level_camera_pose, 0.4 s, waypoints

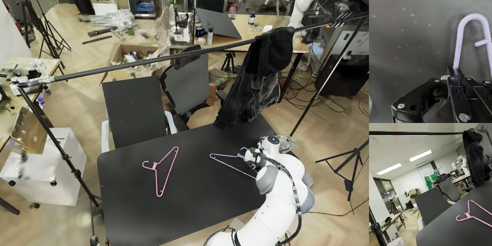R 481 1357 765, -4 100 2, -78 -2 -62, 6. Camera 1380, 1 76 65, 100 -1 0
R620839441496600502422498438006

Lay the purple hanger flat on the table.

R621840444498600502423500437000
